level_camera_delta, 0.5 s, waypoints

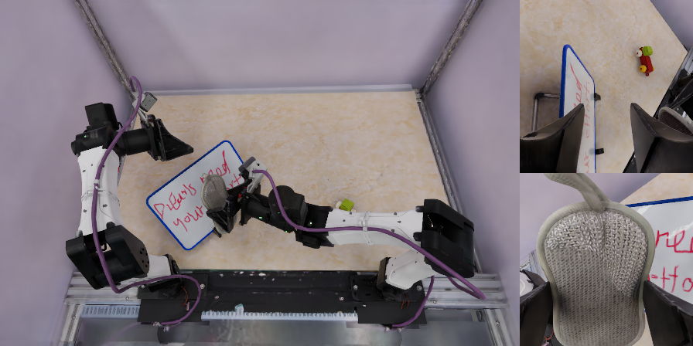R -129 711 330, -89 9 45, 45 37 81, 81. L -225 663 469, 84 31 44, 54 -54 -65, 45. Camera 956, -4 87 50, 100 4 0

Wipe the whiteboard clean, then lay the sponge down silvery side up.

R430534497514523470481 L462550511473514514499
